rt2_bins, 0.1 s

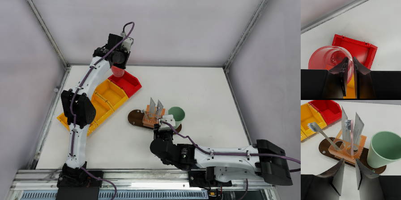R 207 -61 170, 97 14 -21, 14 -99 -1, 26. L 561 129 203, 69 -22 -69, -39 -91 -11, 9. Camera -115 3 862, 55 -3 -83, -1 -100 3

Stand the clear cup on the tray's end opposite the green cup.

0 128 128 129 128 128 128 182 122 120 129 128 127 122 255
